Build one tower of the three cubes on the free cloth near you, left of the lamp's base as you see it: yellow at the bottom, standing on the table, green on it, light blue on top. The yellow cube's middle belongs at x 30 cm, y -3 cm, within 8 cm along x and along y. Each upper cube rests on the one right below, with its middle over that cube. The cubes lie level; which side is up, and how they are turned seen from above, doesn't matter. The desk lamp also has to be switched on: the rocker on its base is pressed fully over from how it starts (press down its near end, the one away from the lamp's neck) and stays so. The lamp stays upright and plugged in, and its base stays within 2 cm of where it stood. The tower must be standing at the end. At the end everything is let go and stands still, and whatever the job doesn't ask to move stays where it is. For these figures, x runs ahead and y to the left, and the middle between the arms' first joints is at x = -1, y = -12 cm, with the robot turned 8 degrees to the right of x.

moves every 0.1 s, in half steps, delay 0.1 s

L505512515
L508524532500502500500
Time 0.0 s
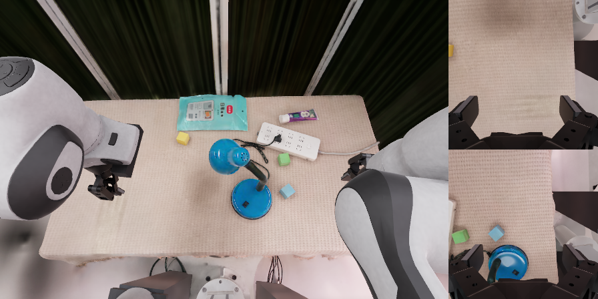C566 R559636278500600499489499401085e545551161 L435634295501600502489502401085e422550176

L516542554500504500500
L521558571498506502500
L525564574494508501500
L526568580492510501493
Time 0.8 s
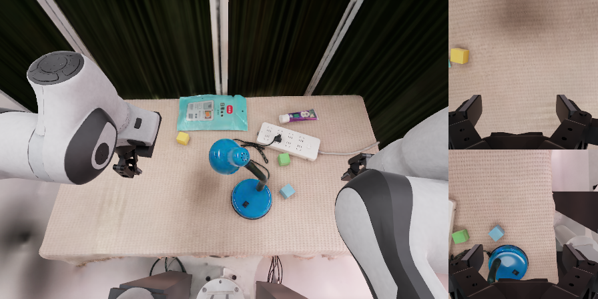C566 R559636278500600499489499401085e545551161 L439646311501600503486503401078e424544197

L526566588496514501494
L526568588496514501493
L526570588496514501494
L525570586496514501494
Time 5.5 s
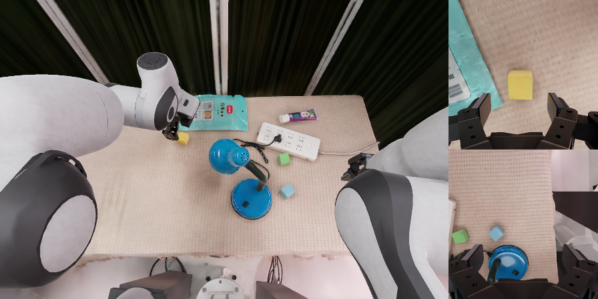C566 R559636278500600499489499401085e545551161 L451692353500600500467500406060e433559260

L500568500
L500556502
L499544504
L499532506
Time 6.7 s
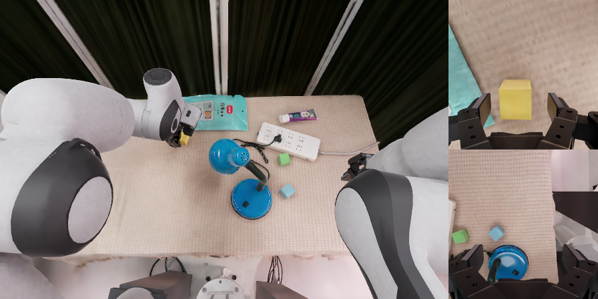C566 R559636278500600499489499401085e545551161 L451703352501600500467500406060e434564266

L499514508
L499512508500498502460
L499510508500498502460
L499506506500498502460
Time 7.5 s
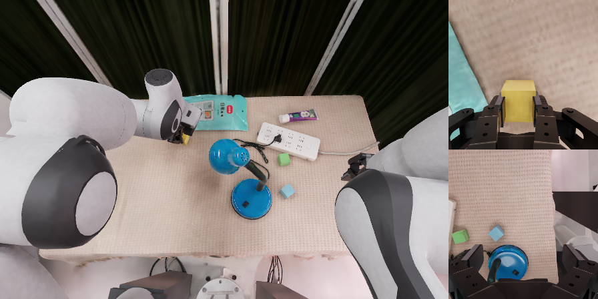C566 R559636278500600499489499401085e545551161 L451705354500600500466500406025e434566268

L503498496500498500475
L503498496
L503498496
L503498496
L503498496
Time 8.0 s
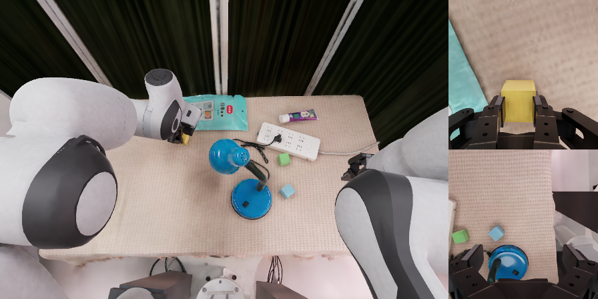C566 R559636278500600499489499401085e545551161 L451705354500600500467500406025e434566268

R495508515500492500500 L501476496
R491516529500484500500 L501456496
R485526548500474500500 L501430484
R481534559498466500500 L502406468500502500490
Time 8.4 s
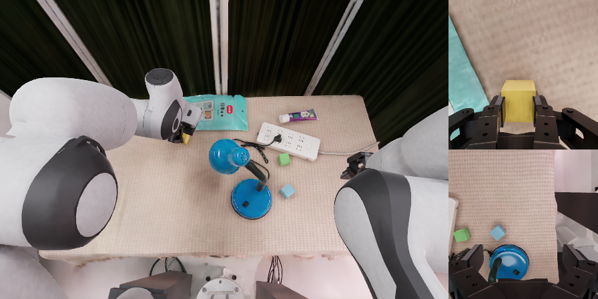C566 R559636280500600501493501400085e545550163 L452704354500600500467500406025e434565267

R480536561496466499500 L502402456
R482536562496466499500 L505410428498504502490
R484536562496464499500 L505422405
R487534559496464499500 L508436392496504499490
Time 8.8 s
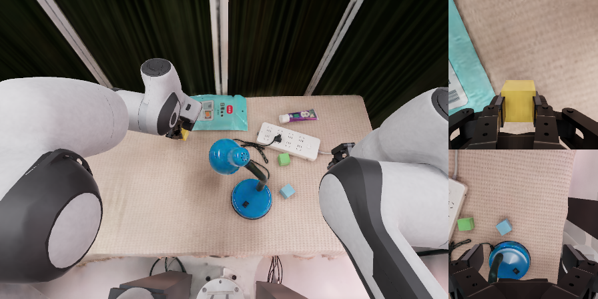C566 R556641287500600501509501400085e547547171 L453693352500600502466501406025e434559260

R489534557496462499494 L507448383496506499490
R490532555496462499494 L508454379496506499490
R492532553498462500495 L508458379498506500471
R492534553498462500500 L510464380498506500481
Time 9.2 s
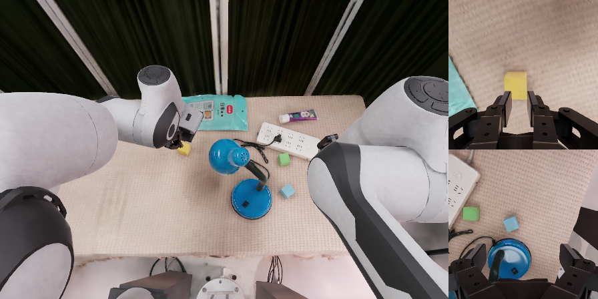C566 R553646296499600501529501404079e549544182 L455686337499600500463500407007e433551247

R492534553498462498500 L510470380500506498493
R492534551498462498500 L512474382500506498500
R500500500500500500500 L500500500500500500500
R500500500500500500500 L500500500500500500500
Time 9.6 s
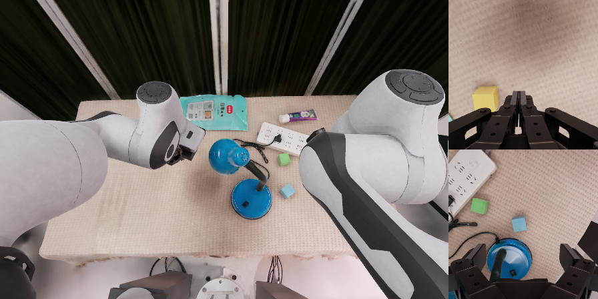C566 R552649301499600501542501409079e550543188 L456684325499600499460498408001e432547239

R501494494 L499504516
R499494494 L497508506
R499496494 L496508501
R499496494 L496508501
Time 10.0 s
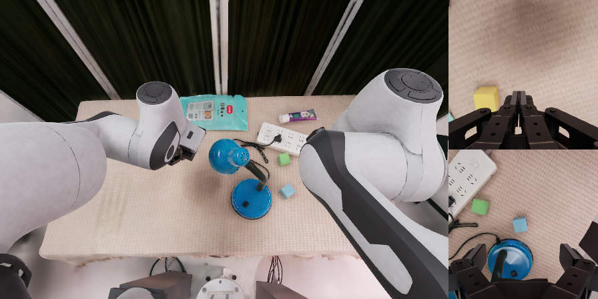C566 R552649301499600501541501409079e550543190 L456684325499600500461499408001e432547238

R499496494 L497506504
R499496494 L493504525498498500514
R499496494 L489500549498498500512
R499496494 L485504568498496500540
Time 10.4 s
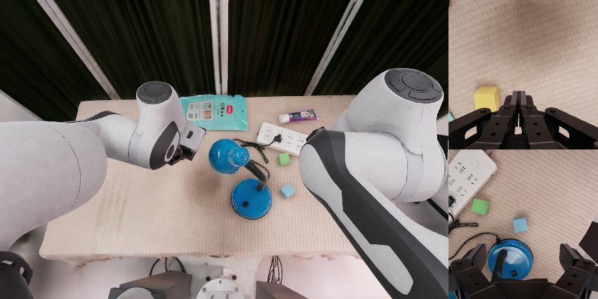C566 R552649301498600501541501409079e550543189 L456684326499600500461499408007e432547239

R499498492 L484512574498496500540
R501500492 L485518568496496499540
R501502492 L487520557496498499534
R501504492 L490516545496498501521
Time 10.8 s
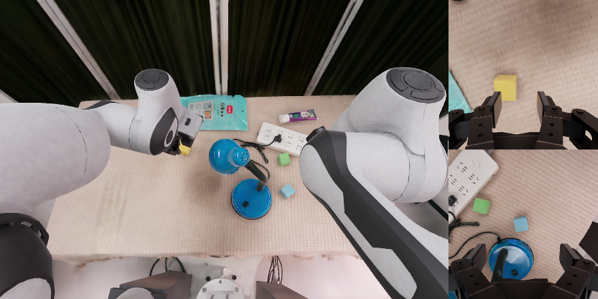C566 R552648301498600501542502409079e551543189 L454685336500600501464501407045e432550245

R501504494 L492516531496500501509
R501502496 L494516521
L495516513
L494516509496500499500
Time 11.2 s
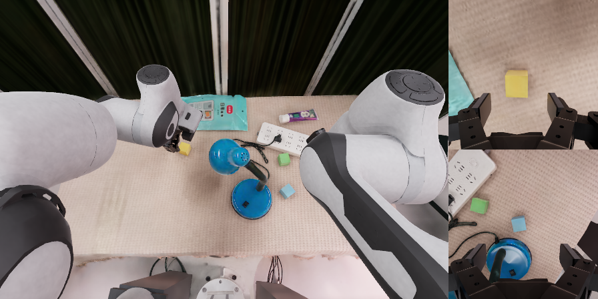C566 R552649300499600501542501409079e551543188 L454688341500600500466500406060e433553251

L494516509
L494516511
L496512509
L498508510
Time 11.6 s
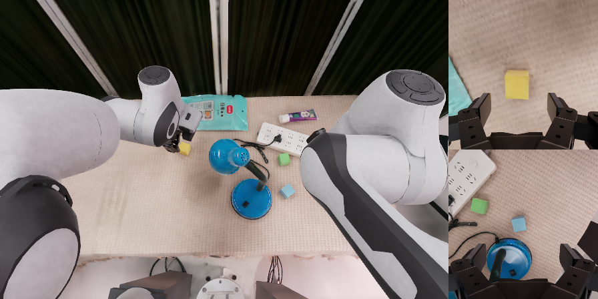C566 R552649300499600501542501409079e551543188 L453690342500600499466499406060e433554253

L499502508
L499500508
L499498508
L499498506
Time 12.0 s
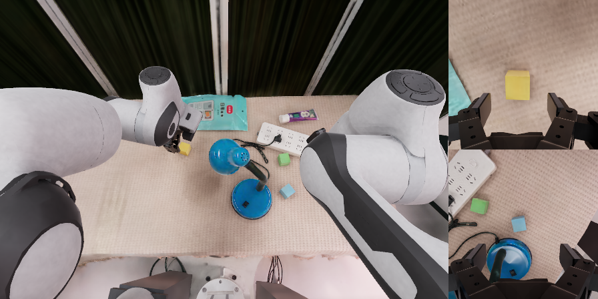C566 R552649300499600501541501409079e551543188 L453691342500600499466499406060e433555254

L499498506
hold
hold
hold
